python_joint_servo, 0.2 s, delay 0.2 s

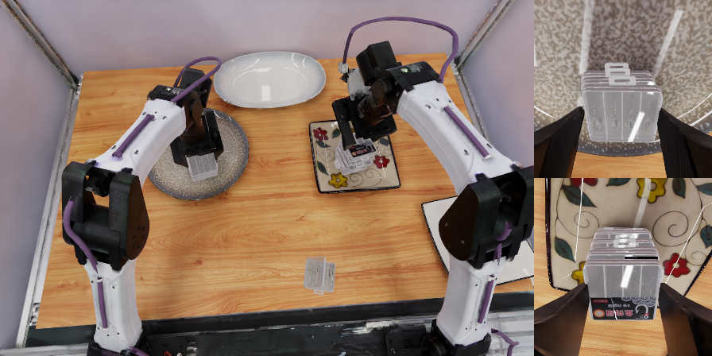R joints 15 125 115 -62 -1 -1, 448 -182 108, 27 9 -96, 29 -96 0, 65. L joints -15 128 105 -56 -8 -29, 438 197 47, 22 7 -97, 27 -96 -1, 66. Camera 50 43 795, 40 -1 -91, -2 -100 0
right.servo_j([0.262, 2.190, 2.004, -1.086, -0.019, -0.024])
right.gripper.move(0.065)
left.servo_j([-0.256, 2.226, 1.839, -0.976, -0.131, -0.512])
left.gripper.move(0.066)

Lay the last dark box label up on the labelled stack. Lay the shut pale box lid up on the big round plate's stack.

right.servo_j([0.263, 2.189, 1.980, -1.066, -0.018, -0.023])
right.gripper.move(0.051)
left.servo_j([-0.257, 2.229, 1.828, -0.963, -0.133, -0.511])
left.gripper.move(0.051)
